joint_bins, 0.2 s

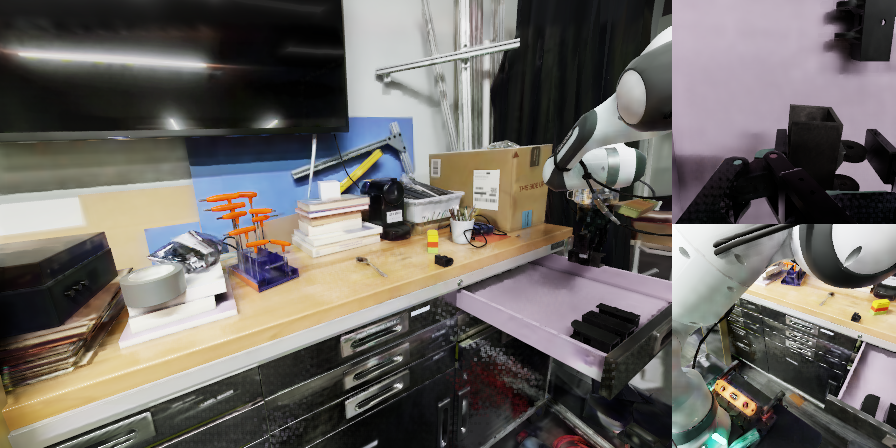R joints -37 49 -15 -74 12 123 -59, 499 -557 324, -4 -3 -100, -11 99 -3, 56. Camera 89 383 657, 91 -36 -23, -38 -92 -7

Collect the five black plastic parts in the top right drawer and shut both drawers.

121 142 131 135 130 136 126 49
